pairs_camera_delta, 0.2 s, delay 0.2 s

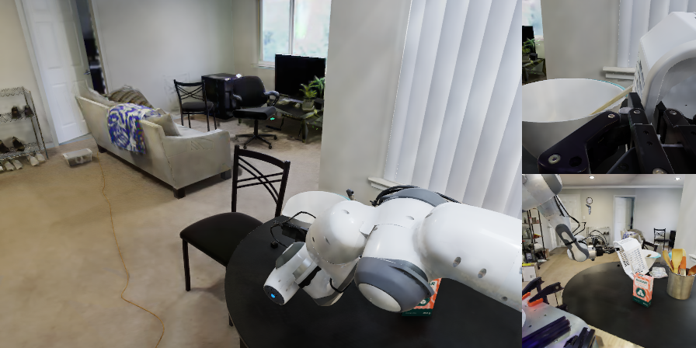R 219 188 1180, 54 -41 74, 84 22 -49, 13. Camera 904, -1 -91 -41

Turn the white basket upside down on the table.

position x=-1 y=+25 z=+9 rotation rx=-0.1 ry=+0.1 rz=+0.3 grip=-13
